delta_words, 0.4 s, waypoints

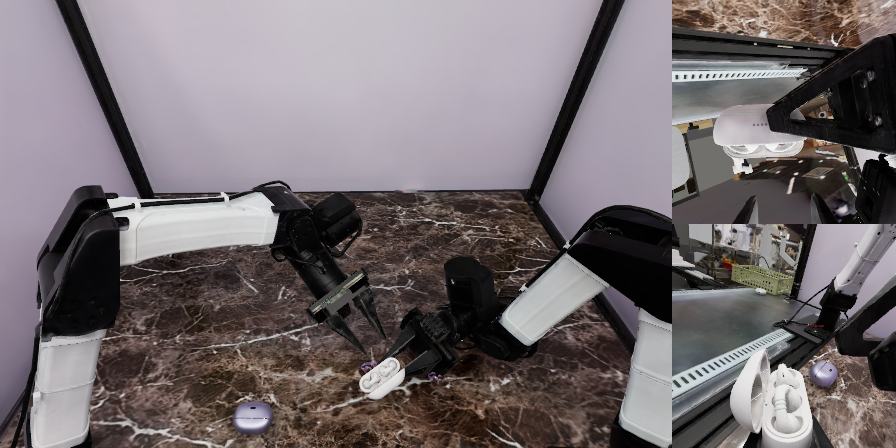R 76 534 294, -83 5 -55, -55 -22 81, 24. L 45 478 309, 59 49 -64, 80 -26 54, 33. Camera 651, -1 64 77, 100 1 0

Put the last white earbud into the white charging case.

R right 0 tipaway 0 close 24 L up 1 near 2 tipnear 1 open 1
